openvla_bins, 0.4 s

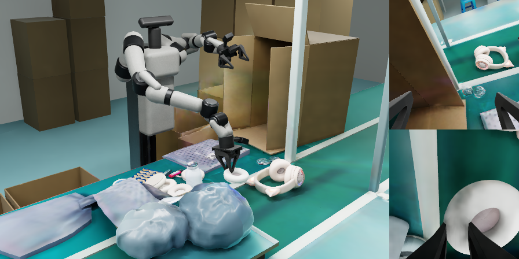R 131 151 1669, 11 97 22, 70 8 -71, 22. L 206 -306 2016, 59 59 -55, -81 44 -39, 89. Camera 818, 0 -94 -34

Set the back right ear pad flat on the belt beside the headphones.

132 162 134 128 128 128 0 128 128 128 128 128 128 253
